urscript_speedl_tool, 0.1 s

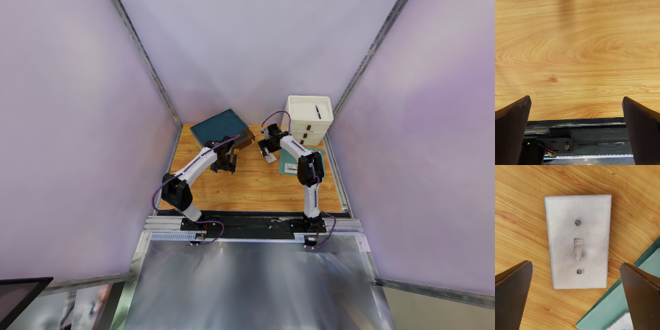R 143 879 617, -23 88 41, 88 1 48, 85. L -136 809 433, 1 97 24, 99 1 -10, 85. Camera 954, 0 86 50, 100 0 0

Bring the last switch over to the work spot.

speedl(in_tool([-0.015, 0.004, 0.049, 0.01, 0.01, -0.02]), a=5) # right
rq_move(0) # right
speedl(in_tool([0.000, 0.000, 0.000, 0.00, 0.00, 0.00]), a=5) # left
rq_move(0) # left
